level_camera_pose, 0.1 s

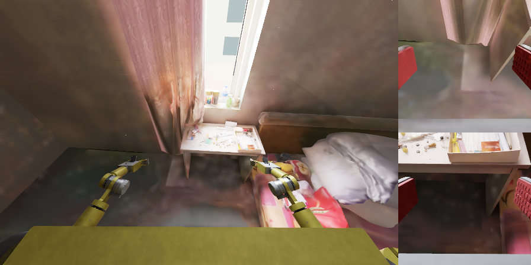R 421 784 512, 0 65 76, 100 2 -2, 83. L -406 785 519, 2 65 76, 100 -2 0, 83. Base. Camera 973, 1 70 71, 100 -1 0
R605696378500565576600502498083 L399696380502565576600498500083 B500500500

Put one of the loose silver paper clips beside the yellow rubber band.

B509503503
